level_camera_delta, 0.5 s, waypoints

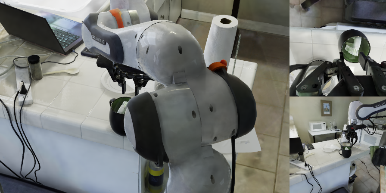R -40 784 980, 1 100 1, -96 0 27, 37. Camera 967, 0 64 77, 100 0 0

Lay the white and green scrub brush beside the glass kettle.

R479511519499513501501
